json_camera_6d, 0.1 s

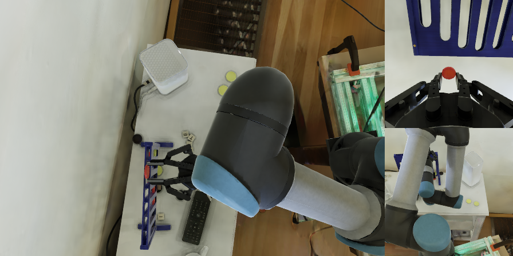R -86 103 792, -99 -2 -11, -1 100 -3, 29. Camera 1088, 0 -7 -100
{"arm": {"position": [-0.086, 0.103, 0.792], "rotation": [-0.108, 0.031, 0.994, -0.012, 0.999, -0.032], "gripper": 0.029}}

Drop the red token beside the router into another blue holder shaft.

{"arm": {"position": [-0.091, 0.130, 0.805], "rotation": [-0.213, 0.059, 0.975, -0.030, 0.997, -0.067], "gripper": 0.000}}
